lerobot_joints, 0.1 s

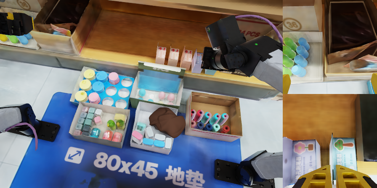R joints 39 84 73 -47 23 31, 326 -218 202, 63 1 -78, 3 -100 1, 2. L joints 18 52 64 -49 14 10, 272 445 298, 82 0 -58, 0 -100 0, 93. Camera -125 -59 703, 46 10 -88, 21 -98 0
{"right_j1.pos": 39.3, "right_j2.pos": 84.3, "right_j3.pos": 73.5, "right_j4.pos": -46.7, "right_j5.pos": 23.2, "right_j6.pos": 30.7, "right_grip.pos": 2, "left_j1.pos": 17.8, "left_j2.pos": 52.0, "left_j3.pos": 64.5, "left_j4.pos": -48.7, "left_j5.pos": 14.2, "left_j6.pos": 10.3, "left_grip.pos": 100}

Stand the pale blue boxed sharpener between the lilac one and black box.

{"right_j1.pos": 39.0, "right_j2.pos": 84.2, "right_j3.pos": 73.0, "right_j4.pos": -46.0, "right_j5.pos": 22.3, "right_j6.pos": 30.0, "right_grip.pos": 0, "left_j1.pos": 17.8, "left_j2.pos": 52.0, "left_j3.pos": 64.5, "left_j4.pos": -48.7, "left_j5.pos": 14.2, "left_j6.pos": 10.3, "left_grip.pos": 100}
